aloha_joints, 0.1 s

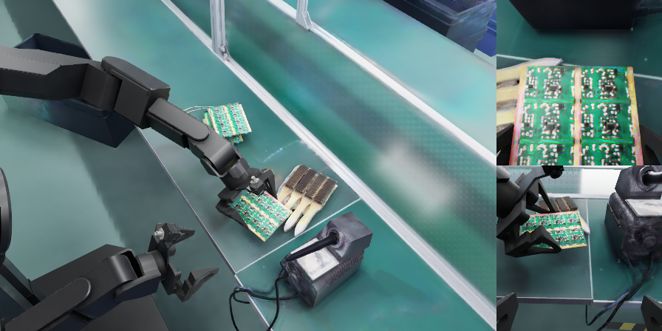R joints 28 7 -7 -130 -9 1 34, 300 -246 127, 93 0 -36, 0 -100 1, 99. L joints 58 1 -84 63 46 -11 -39, 481 -188 62, 28 -59 -76, -96 -22 -18, 97. Camera 164 -636 863, 35 55 -76, 85 -53 0
[1.006, 0.012, -1.465, 1.094, 0.797, -0.192, -0.675, 0.97, 0.488, 0.122, -0.123, -2.267, -0.163, 0.018, 0.585, 0.99]

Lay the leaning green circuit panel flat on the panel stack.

[1.068, -0.073, -1.438, 1.141, 0.834, -0.292, -0.673, 0.80, 0.488, 0.122, -0.123, -2.267, -0.163, 0.018, 0.585, 0.99]
